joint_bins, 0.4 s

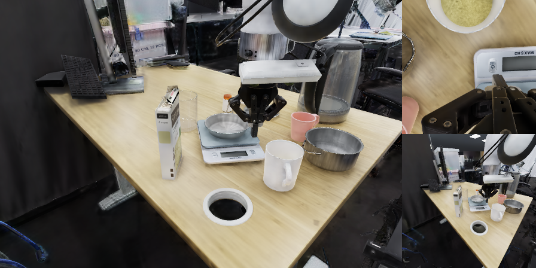R joints -4 10 17 -137 -6 147 56, 486 119 72, 0 0 -100, 62 78 0, 0. Camera 195 533 347, 66 -57 -49, -66 -75 -2

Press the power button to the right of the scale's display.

129 134 127 128 124 133 131 0
